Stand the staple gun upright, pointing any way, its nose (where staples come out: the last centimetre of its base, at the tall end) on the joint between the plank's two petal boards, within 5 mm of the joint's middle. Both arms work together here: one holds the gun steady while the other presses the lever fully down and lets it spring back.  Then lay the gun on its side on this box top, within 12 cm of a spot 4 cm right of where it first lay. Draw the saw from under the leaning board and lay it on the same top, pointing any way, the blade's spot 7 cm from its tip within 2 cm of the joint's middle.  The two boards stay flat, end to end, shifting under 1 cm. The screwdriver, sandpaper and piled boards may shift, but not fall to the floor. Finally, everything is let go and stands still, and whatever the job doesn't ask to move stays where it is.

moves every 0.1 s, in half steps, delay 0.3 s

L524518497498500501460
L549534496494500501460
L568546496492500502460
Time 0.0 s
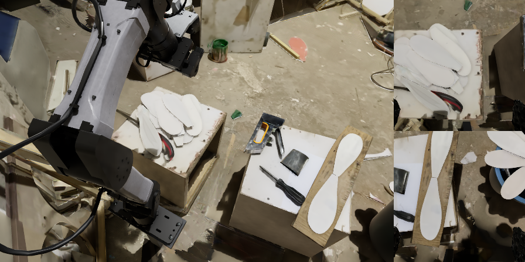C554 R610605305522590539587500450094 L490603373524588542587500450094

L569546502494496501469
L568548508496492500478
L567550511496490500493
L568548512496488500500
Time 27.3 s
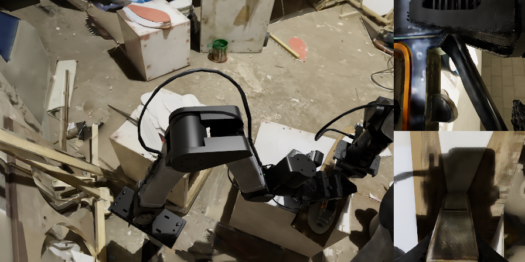C554 R603665330500600499584500447025 L595658313596528501528406482093

R494534490490500503490 L498502497
R494534490491500505490 L498502497
R494534490491500505490 L498502497
R494534490491500505490 L498502497
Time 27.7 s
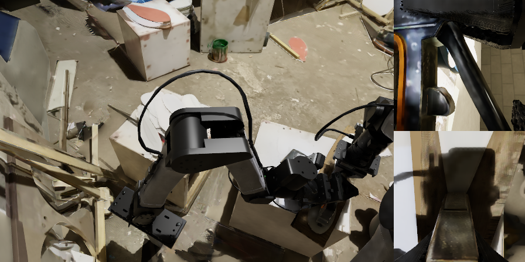C554 R603665330500600499584500447025 L596658311596528499528406482093

R494534490490500503490 L498502497
R494534490490500503490 L498502497
R494534490491500505490 L498502497
R494534490491500505490 L498502497
R494534490491500505490
R494534490491500505490
R494534490490500503490
R494534490490500503490
R494534490491500505490
R494534490491500505490
R494534490491500505490 L492524498507500512460
R494534490490500503490 L487542498512500521460
R494534490490500503490 L487542498512500521460
R494534490491498505490 L487536498509500523460
R494534490491496505490 L485536498508500525460
R495534489491496505490 L482540497508498528460
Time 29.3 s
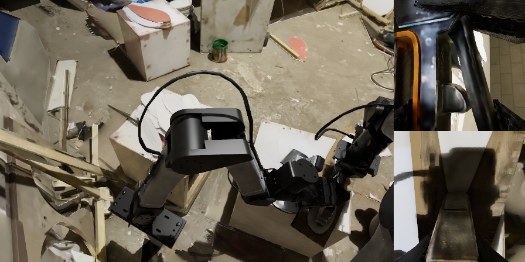C554 R603665331500600499584500445025 L595661311594534502533409476059

R495534489491496505490 L482538497504498526460
R495534489491496505490 L477540497506498529460
R495534489491496505490 L474542495509498534460
R495534489491496505490 L470546493512498539460
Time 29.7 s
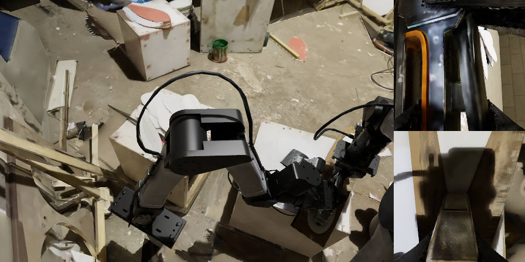C554 R603665331501600499583499445025 L594663311592538504538412470048

R495534489491496505490 L468552494517498548460
R495534489491498505490 L468556494521498553460
R495534489491498505490 L468554494517500548460
R494534490490500503490 L465550496515502540460
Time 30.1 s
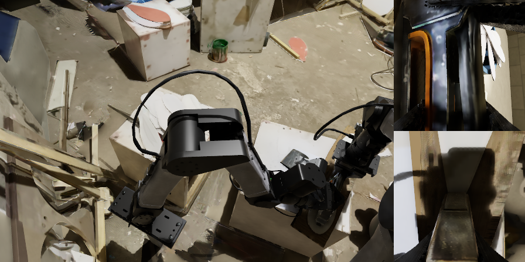C554 R603665331500600499584499446025 L594664311590544507543416467042

R495534489489504502490 L463548497513504537460
R495534489489504502490 L463548497513504532490
R495534489489504502490 L463548497513504532490
R495534489489504502490 L463548497511504530490
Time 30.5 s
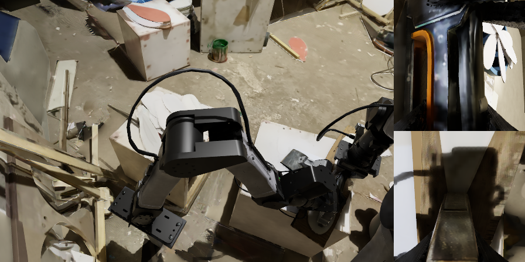C554 R603665330498600500585502448025 L595665311586550510550421466041

R495534489489504502490 L463548497511504530490
R495534489489504502490 L463548497509504530490
R495534489489504502490 L464546498508506528490
R497534490489504502490 L464546498504504526490
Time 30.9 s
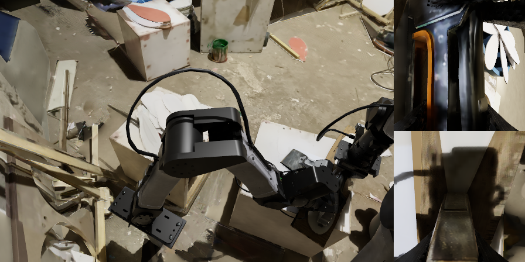C554 R603665330498600500585502448025 L595665311585551511552422465041

R497534490489502502490 L466546497502504522490
R497534490489500502490 L466544495499504522490
R497534490489500502490 L467544496499504522490
R497534490489500502490 L476524496492504514540
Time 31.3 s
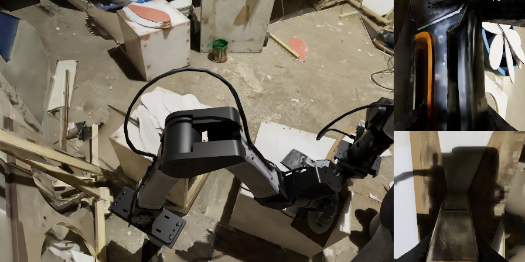C554 R603665330498600500584502446025 L594665311584553513554425461040

R497534490488500500490 L485502495484504505540
R497534490489500502490 L493486497478504499539
R498534489491500501490 L493498497468504498509
R498534489491500501490 L495490496469502495500
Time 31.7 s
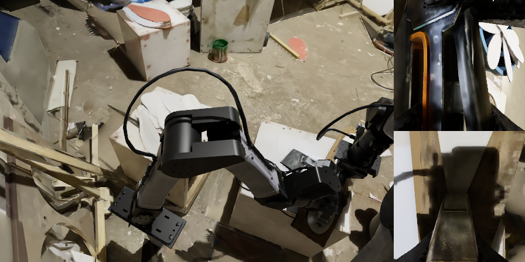C554 R603665330498600500584502446025 L595662311585551513552424461062

R498534489491500501490 L496486500471500492500
R497534490489500502490 L481478504476498491500
R497534490489500502490 L469470507479496492500
R497534490491498501490 L447456509481494493500
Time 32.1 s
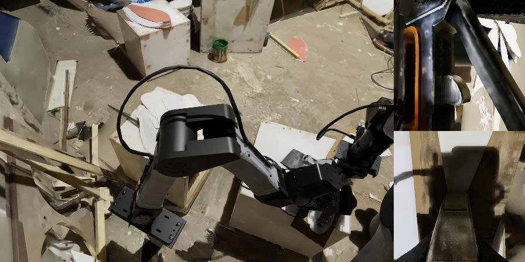C554 R603665330498600500584502445025 L594662309584553508552424462086

R498534489491498501490 L434448510481492493500
R498534489491498501490 L425444511482492494500
R498534489491498501490 L422446510481492495500
R497534488491496501490 L429452510481492495500
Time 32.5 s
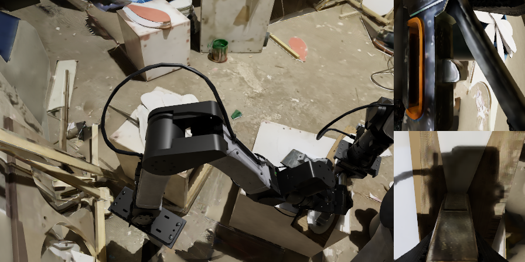C554 R603665330498600499583501445025 L589659308585553505550422462086

R499522491491496501490 L429456515482490497500
R502510496493496500490 L426460521482488497500
R503500498495496499490 L421464524481486500500
R503498501495496499490 L441474522481486500500
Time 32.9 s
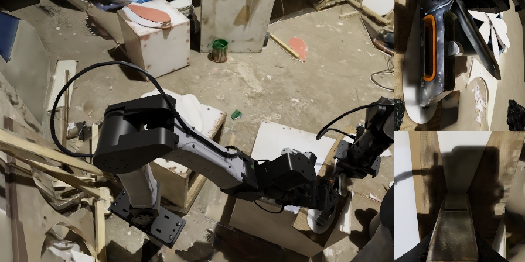C554 R603665330498600499583501445025 L576651308585552505550422462086

R503482501 L440484529482484501500
R503464501499498498490 L436496537483482506500
R504446500 L420498546481478507500
R503446498502498496490 L440494536481482504500
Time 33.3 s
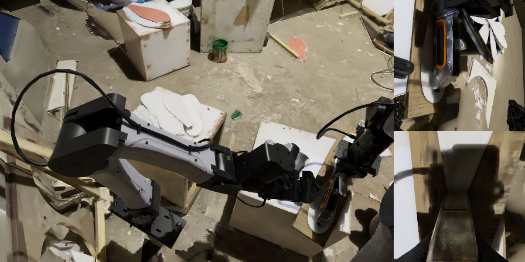C554 R603665331497600498584501445025 L565645310585553507551422463086

R500434496 L441498538481480504500
R497426490 L438506540481480507500
R495412489502498496490 L425508546480478510500
R495422489502498496490 L441504534481482504500
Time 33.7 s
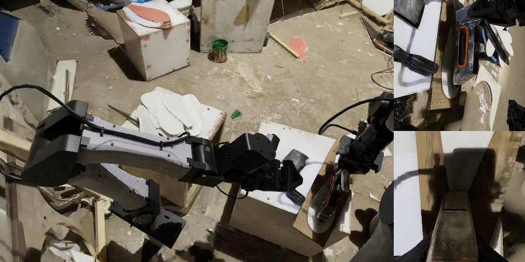C554 R604662332498600499584501445025 L554643316582556512556424467086

R493418488504498495490 L442506531483484506500
R491410489505498497490 L437512531484484508500
R491396494507500496490 L426510540485482509500
R493406492509500495490 L442506528484486505500
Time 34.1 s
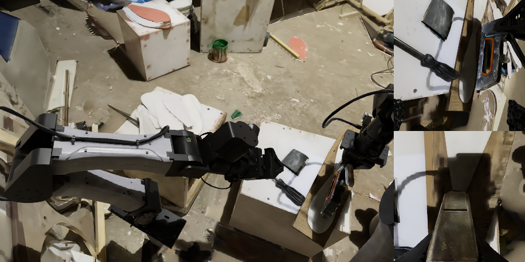C554 R604656333498600499584501445025 L544643323578560519563427474086

R480420502513504502490 L443510525484488505500
R470434511515510510490 L439510527484488508500
R462430526522514513490 L428506536485484507500
R463434527522512513490 L449500524487488501500
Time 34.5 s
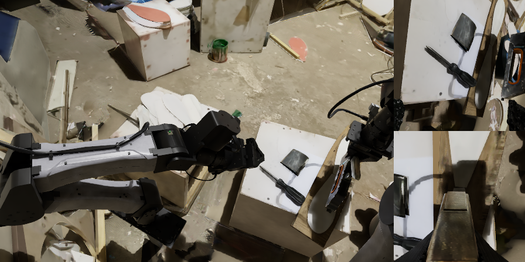C554 R605649334498600501584502446025 L533643330572565525569431480086

R456450536524514516490 L451494520487490501500
R449460543526514519490 L450490526488490500500
R446466554530516522490 L437484538488484500500
R454468551529514517490 L458474528492490495500
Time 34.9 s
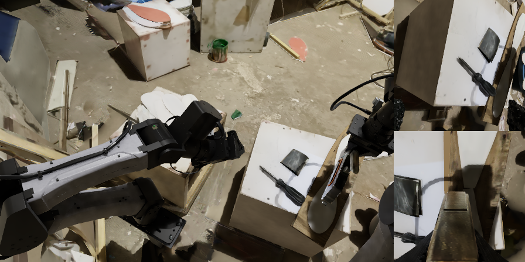C554 R603645337495600506581507442025 L522646336564571529576436488086

R455472558530516519490 L462470526493492492500
R452476560532516522490 L457474529494492494500
R448478564533518524490 L443474541495486496500
R453474557530514522490 L462472530496492493500
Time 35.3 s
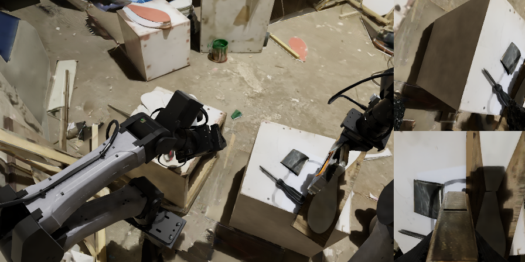C554 R598644342489599513576517437025 L511647342556576532581442496086

R451470562532514522490 L465474528496494493500
R451468570536516525490 L460478534497492495500
R447472574537516527490 L444478546498486497500
R452466567535512523490 L462476537499490494500
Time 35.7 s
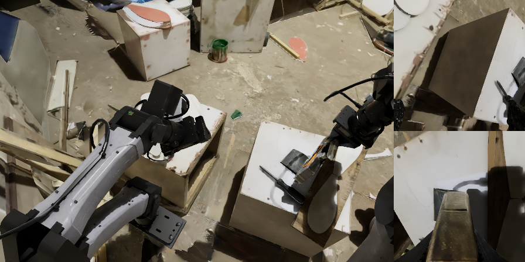C554 R594646348484596521570526433025 L501646347550579536584445502086

R451462570538514524490 L463476539500492493500
R450460575541514524490 L458478542501490495500
R446460580543516528490 L442476554501484497500
R451450574541512524490 L459476544501488495500
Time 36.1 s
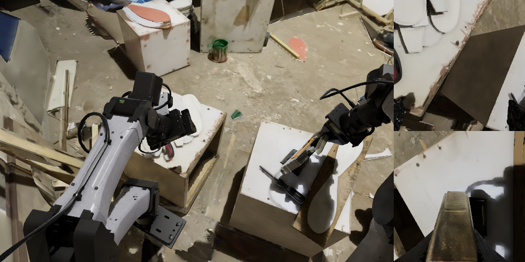C554 R590649353479593529562536430025 L491647352543582537586451509086

R451442581545512524490 L458476547503488493500
R451440586546512526490 L452480548504486495500
R447442590550514528490 L436476557505480497500
R452438578546510526490 L453476550506484494500
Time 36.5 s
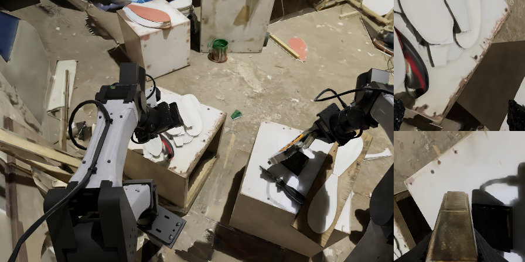C554 R586652359475590536553544428025 L481647358537585537588455515086

R451442581548510525490 L449478552505484497500
R453444585548510525490 L440480555506482499500
R450450591551510525490 L426480563507476503500
R455442584550506524490 L439482553507478500500
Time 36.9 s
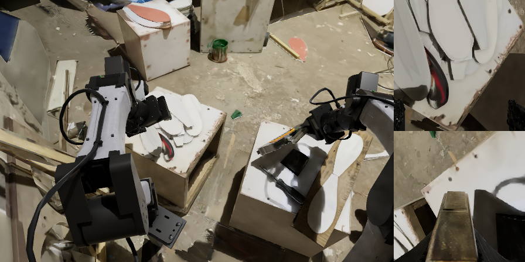C554 R582655365472585545544553427025 L472647363532587538589459520086

R461450575547502520490 L438486559509478504500
R469462568543500516490 L428488567510476505500
R473474563540498516490 L412492579510474508500
R473464559536496513490 L431488568513476506500
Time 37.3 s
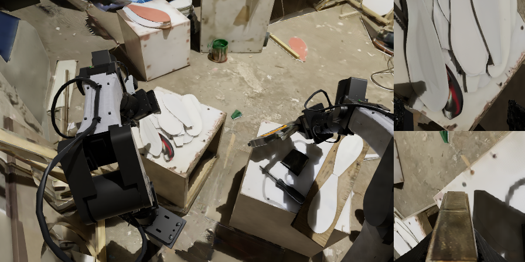C554 R578658370471580553535561429025 L464647368527589538589462525086

R472466554535494511490 L442504570513478506500
R473462552537492510490 L452520571514480503500
R475464551537492510490 L454528575511480503500
R475466548534492510490 L464532568512480500500
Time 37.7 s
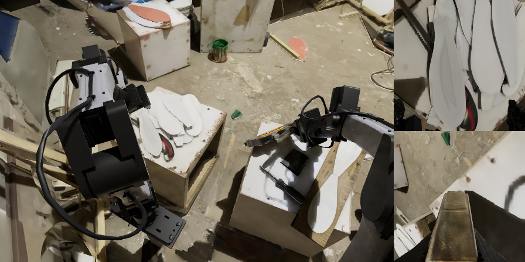C554 R577664372471578556531563429025 L455648374521590538589467530086

R475464548534492510490 L475528559513480499500
R476470541530492510490 L483526553514480496500
R475474536527492509490 L491530543510482494500
R476476533522492510490 L494530536508482493500
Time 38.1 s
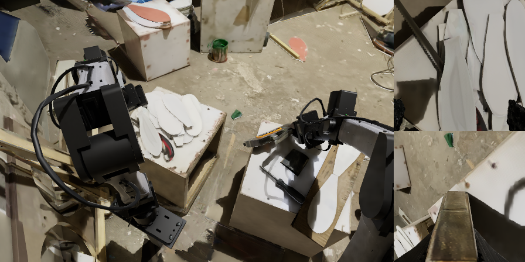C554 R577667373471575559531566431025 L451654381517591539590470531086

R476478531521492508490 L492524533506482491500
R477480528519494507490 L492520529506482491500
R478486525519494507490 L491514524506482491500
R477492521516494507490 L494510520506482491500
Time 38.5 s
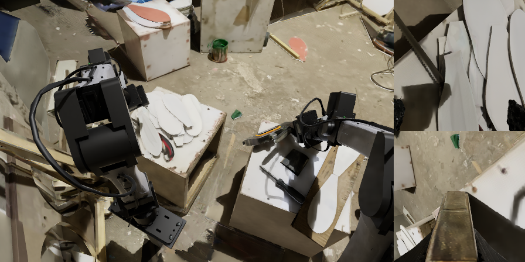C554 R577667375470573562531569434025 L451658385515590541591471531086

R479498520514494508490 L494508518505482490500
R480498517513494506490 L493508516504482491500
R480498517513494506490 L492508514504482491500
R481498514510496505490 L492508514504482491500
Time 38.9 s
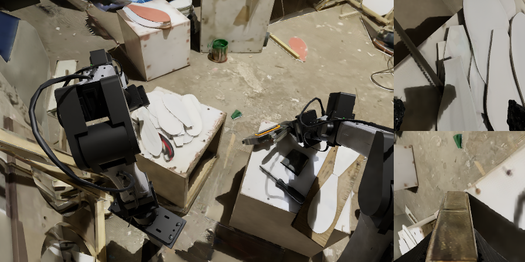C554 R577667376469571563531570435025 L451659386515590542591471531086

R482498513510496505490 L493506511504484491500
R482498513510496505490 L496502509502488492500
R482498513510496505490 L498498508503492493500
R483496510508496505490 L500498504501496495500
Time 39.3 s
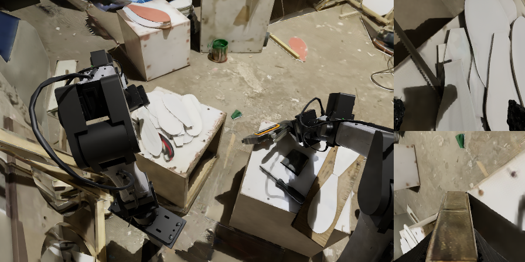C554 R576667376469570564531571437025 L451660387514589543589470533086

R485496509507496503490 L501498502
R487496506
R490496503
R494496501
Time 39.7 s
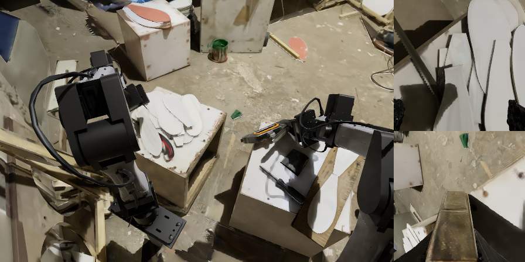C554 R576667377468568566530573439025 L450660388514589544587468537086

R497496499
hold
hold
hold
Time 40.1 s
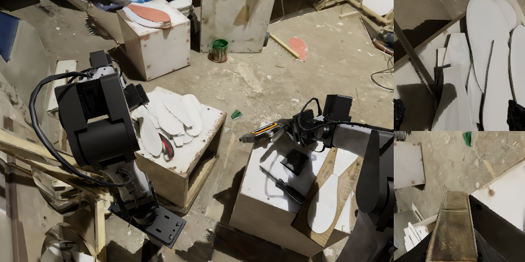C554 R574667378467567566530574440025 L451660388515588545587467537086

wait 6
R502498496500500500517 L499498498500500500460
R503498493500500500517 L499498498500500500460
R509496480500500500515 L499498498500500500471
R519492474 L500498500500502500491
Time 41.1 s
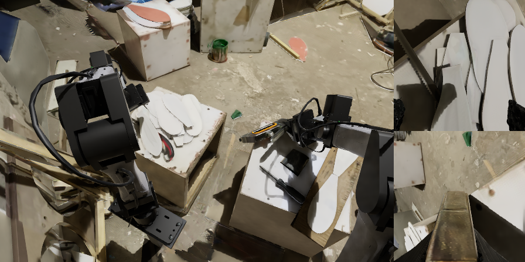C554 R574667378467567566530574440025 L451660388515588545587466537077

R529484471 L503516505500500500495
R536470471509502495500 L506536513
R541446471508502493500 L507548519
R546422472508504490500 L508552521
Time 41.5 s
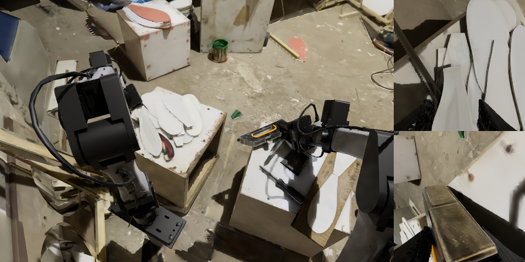C554 R572671374463568563529573438041 L450660388515588545587466537039

R548398475509502488500 L508540521
R547380476511500487500 L507530524
R540382481511498487500 L505522520505498504500
R532398471506486480500 L506526517
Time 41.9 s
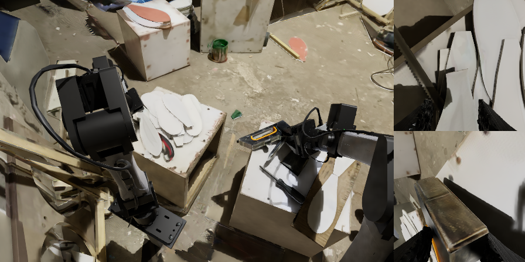C554 R574668368461568562528573437041 L451667389516589542587466537039

R525420457501474474500 L506530517
R522446444495464468500 L505536516
R519460439494460466500 L503536517
R514472438494456464500 L503526512502494503500
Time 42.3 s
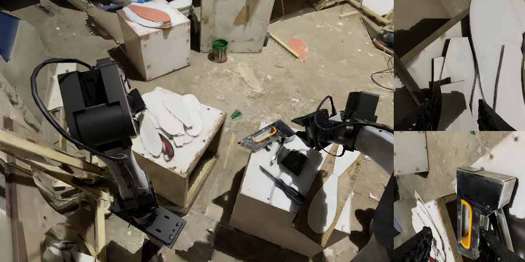C554 R576653365460567563534575443041 L452670392517588544587466535039

R511478437494454464500 L501516509502494503500
R512480439496454463500 L499510505502494503500
R513480441498454462500 L498510504502494503500
R516484441497454460500 L498512501500496504500
